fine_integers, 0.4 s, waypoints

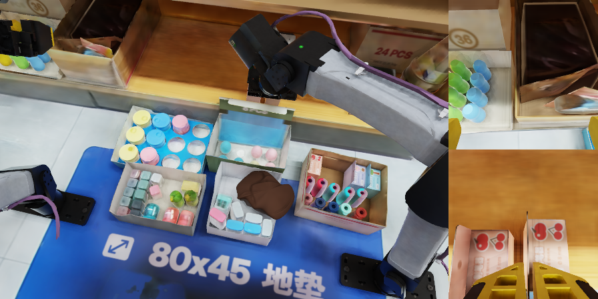R 331 -70 199, 63 3 -78, 5 -100 -1, 2. L 272 445 298, 82 0 -57, 0 -100 0, 93. Camera -125 -59 703, 46 10 -88, 21 -98 0
33102,-7003,19926,-29401,-644,-10455,219,27231,44503,29813,-27875,-61,-14482,9300

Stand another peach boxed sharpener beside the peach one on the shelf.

32357,-7133,19431,-29701,-654,-10418,0,27236,44500,29839,-27867,-54,-14495,9300
